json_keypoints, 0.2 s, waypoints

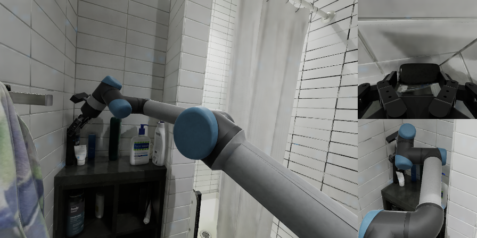R 829 572 446, 39 47 -79, 90 -39 22, 67. Camera 24 518 591, 85 -53 -8, -52 -85 9
{"arm": {"points": [781.7, 515.5, 540.3, 789.9, 588.9, 436.0, 868.2, 555.1, 455.1]}}

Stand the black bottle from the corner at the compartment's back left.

{"arm": {"points": [770.1, 503.6, 606.9, 804.5, 571.6, 511.3, 845.9, 552.8, 524.5]}}
